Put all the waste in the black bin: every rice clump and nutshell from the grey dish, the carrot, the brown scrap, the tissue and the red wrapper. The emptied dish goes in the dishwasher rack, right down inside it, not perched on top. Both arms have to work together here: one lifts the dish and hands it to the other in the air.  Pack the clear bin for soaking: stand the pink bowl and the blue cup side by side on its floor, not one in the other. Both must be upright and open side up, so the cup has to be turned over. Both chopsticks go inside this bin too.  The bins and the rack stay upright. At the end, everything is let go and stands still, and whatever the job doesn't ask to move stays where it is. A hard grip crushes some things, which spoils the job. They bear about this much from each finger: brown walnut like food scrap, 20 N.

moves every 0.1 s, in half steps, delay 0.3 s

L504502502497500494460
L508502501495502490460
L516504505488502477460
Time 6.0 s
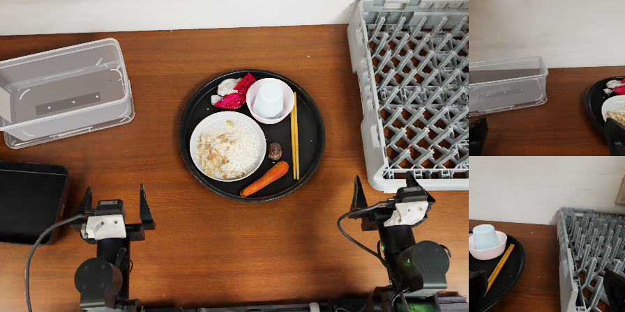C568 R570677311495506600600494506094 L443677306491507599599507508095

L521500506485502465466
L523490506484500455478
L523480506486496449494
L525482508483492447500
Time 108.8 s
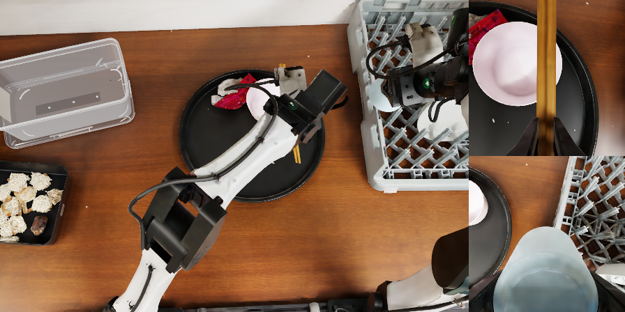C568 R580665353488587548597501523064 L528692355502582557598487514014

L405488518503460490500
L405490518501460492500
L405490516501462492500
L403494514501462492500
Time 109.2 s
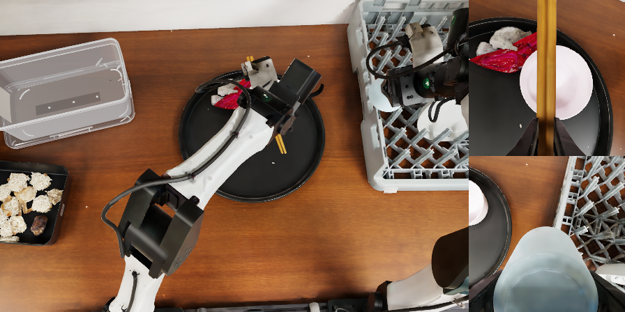C568 R580665353488587548597501523064 L514687358496581559593481532014

L401496511499462492500
L401496511499460492500
L403498510499460494500
L403500510501462494500
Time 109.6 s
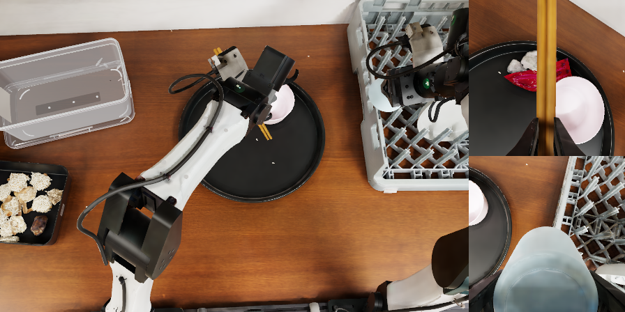C568 R580665353488587548597501523064 L501681362490579561584474547014

L403500510501462494500
L400500509501462494500
L400500509501460492500
L400502509501460492500
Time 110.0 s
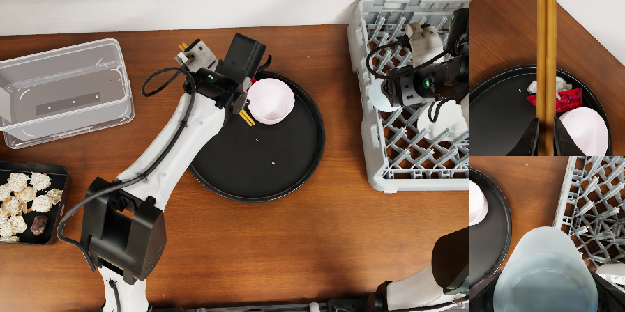C568 R580665353488587548597501523064 L487677364482577561572468562014

L401504511501460492500
L403500512503460494500
L405496514505460494500
L405492518507460493500
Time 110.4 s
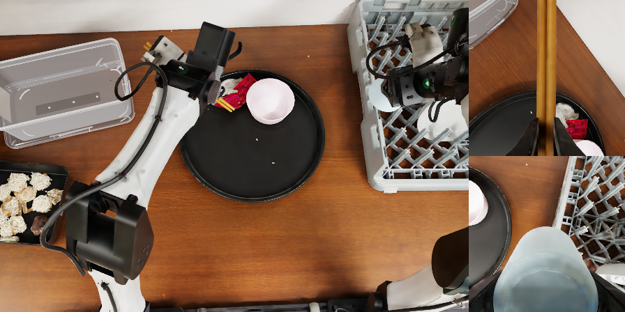C568 R580665353488587548597501523064 L472675367474577558557464574014

L403494518507460491500
L401502519507460493500
L403512518505460494500
L405520518505460494500
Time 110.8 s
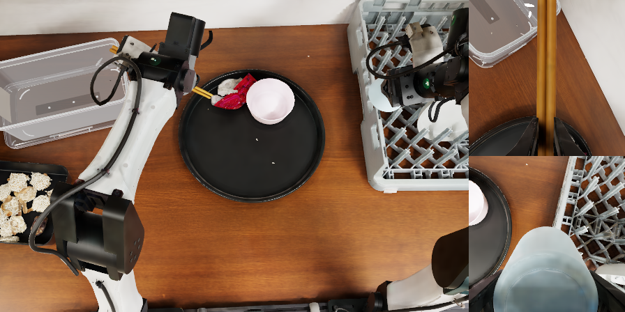C568 R580665353488587548597501523064 L458672369465576556540458582014

L403530520503460494500
L402544523501460494500
L404554522499460494500
L403558520499462494500
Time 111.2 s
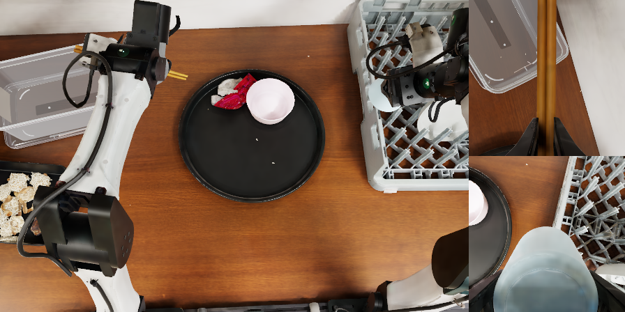C568 R580665353488587548597501523064 L441667371457573553519449584014

L405558520499462494500
L403560520501460494500
L405564520502462496500
L405572516500466496500
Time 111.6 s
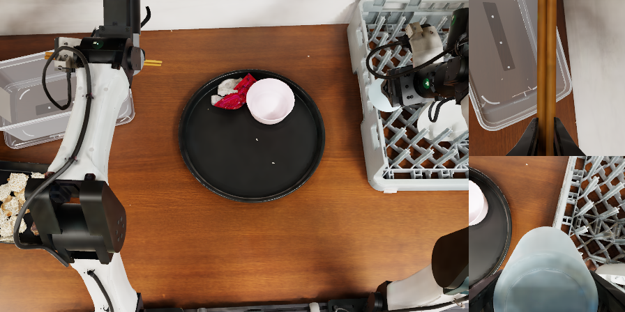C568 R580665353488587548597501523064 L429669374450572548503446584014

L405572518500468496500
L405574520498476496500
L407576520498484498500
L411580518496490498500
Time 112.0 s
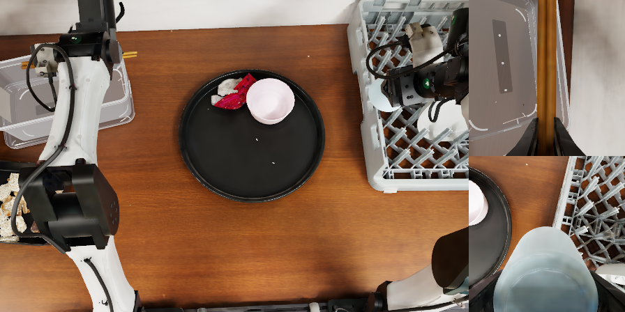C568 R580665353488587548597501523064 L413674376443571541486442580014

L425592519490494497500
L439610519486500495500
L460626528486504495500
L474634528484506495500
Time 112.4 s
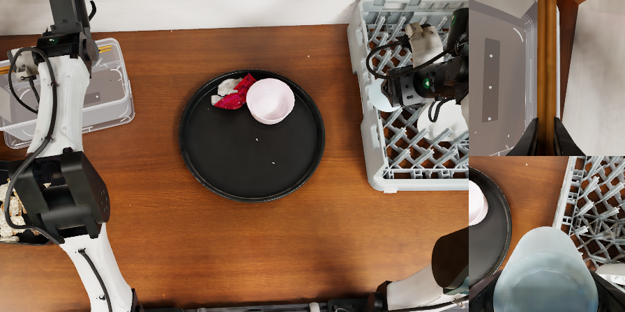C568 R580665353488587548597501523064 L400678378439569539479439576014

L484638525481506494500
L488642525481506494500
L486630525486504495500
L486614521488504495500
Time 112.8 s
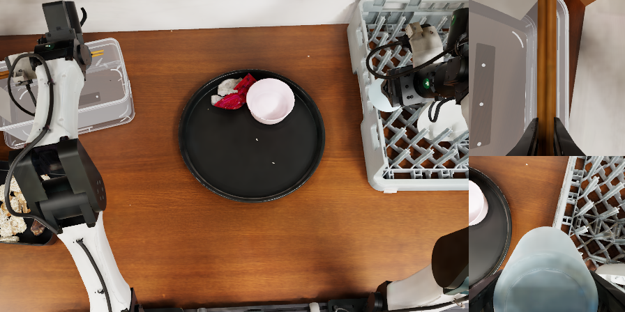C568 R580665353488587548597501523064 L396692383440571537479441578014

L487600515490504495500
L487582509490504497500
L487576507490504497500
L487576507490504497500
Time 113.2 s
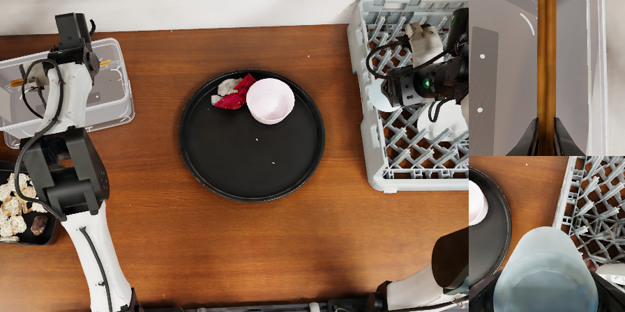C568 R580665353488587548597501523064 L395702387441572536479443579014

L487578507490502497500
L488580503490502495500
L488576501490502495500
L488572501490502495500
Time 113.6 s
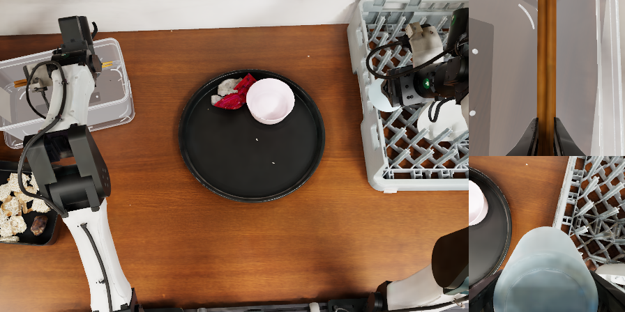C568 R580665353488587548597501523064 L395705388441572537479442579014

L488572503492502497500
L488572501490502497500
L488572497490502495500
L490570497490502495500
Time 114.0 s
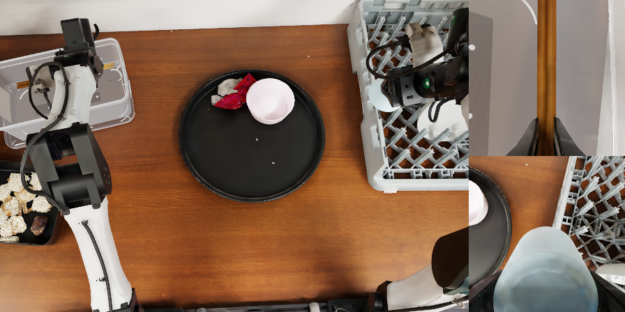C568 R580665353488587548597501523064 L395708389441572537479442579014

L490564495490502495500
L490562495490502497500
L490562495490502497500
L490562495490502497500
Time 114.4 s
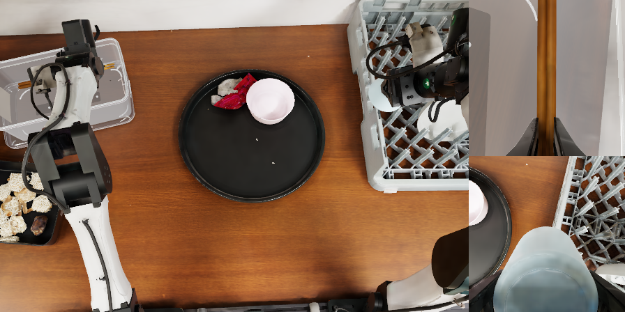C568 R580665353488587548597501523064 L395709390441572537479443579014

L490562495490502495500
L490562495490502495500
L490562495490502497500
L489562493490502495500
L489564493490502495500
L489564493490502495500
L489564493488502495500
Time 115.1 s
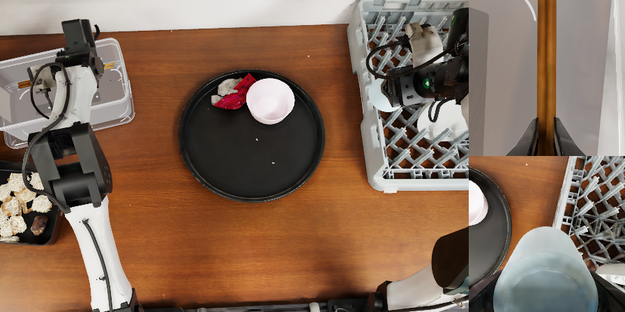C568 R580665353488587548597501523064 L395709390441572537479442579014

L489564493488502495500
L489564493490502497500
L491564491488502495500
L491566489488502495500
L491566489488502495500
L491566489488502495500
L491566489488502495500
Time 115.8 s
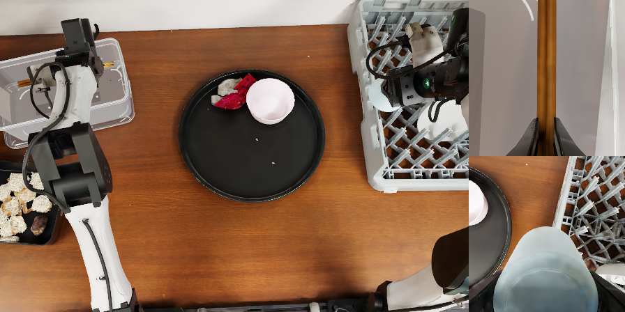C568 R580665353488587548597501523064 L395709391441571537479442579014

L491566489488502495500
L493560491488502497500
L497540494492502497500
L500516498
L502500502
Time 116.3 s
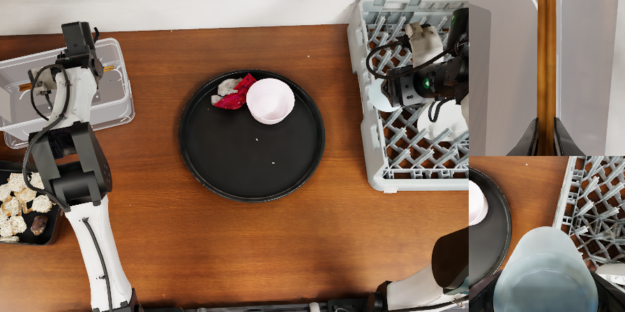C568 R580665353488587548597501523064 L393715389442574534479445581014

hold
hold
L500498500500502500514
L500498500500502500513
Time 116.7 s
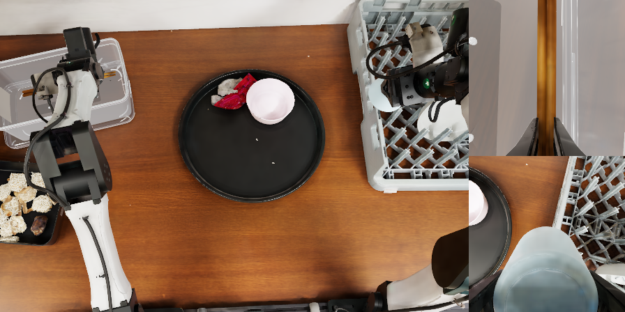C568 R580665353488587548597501523064 L393717389442575534479447582014

L500498500500500500507
hold
hold
hold
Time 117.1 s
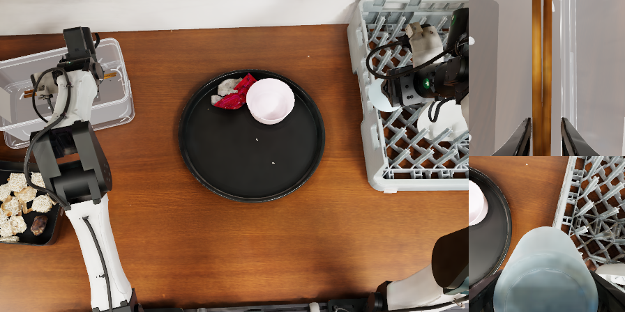C568 R580665353488587548597501523064 L393717389442574534479446582026

L500490498
L500482500502500502500
L500460498
L500440498506500503500
